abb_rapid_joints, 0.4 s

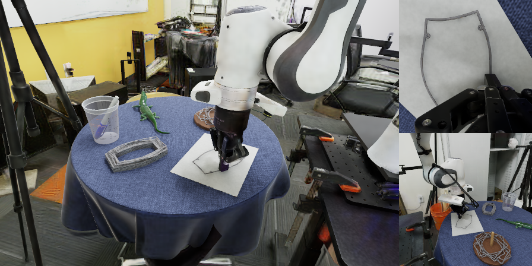R joints 10 22 2 -147 -5 169 -25, 426 96 14, 0 0 -100, -64 77 0, 2. Camera 413 556 378, 15 -84 -52, -98 -21 6
MoveAbsJ [9.9,22.1,1.6,-147.3,-5.0,169.0,-24.8], vmax, fine, tool0;
g_MoveTo 1.7;

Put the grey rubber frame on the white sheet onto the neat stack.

MoveAbsJ [8.7,14.1,3.2,-147.6,-3.5,161.4,-25.9], vmax, fine, tool0;
g_MoveTo 0.0;
